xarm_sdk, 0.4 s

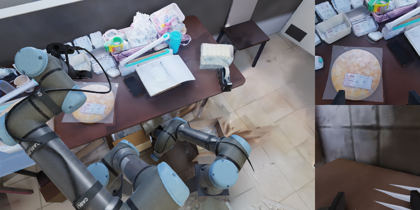R 514 95 -625, 41 41 -81, -76 -33 -55, 88. L 375 339 444, 51 1 -86, 0 -100 -1, 87. Camera -105 16 1074, 47 -1 -88, -3 -100 0
right.set_servo_cartesian([513.6, 94.8, -625.1, -145.8, 10.3, -59.5])
right.set_gripper_position(849)
left.set_servo_cartesian([375.3, 339.4, 443.6, -179.2, -30.5, -0.4])
left.set_gripper_position(847)

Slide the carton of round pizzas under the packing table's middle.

right.set_servo_cartesian([504.2, 112.7, -622.4, -145.4, 10.9, -60.6])
left.set_servo_cartesian([375.3, 339.5, 443.6, -179.2, -30.5, -0.4])
left.set_gripper_position(848)
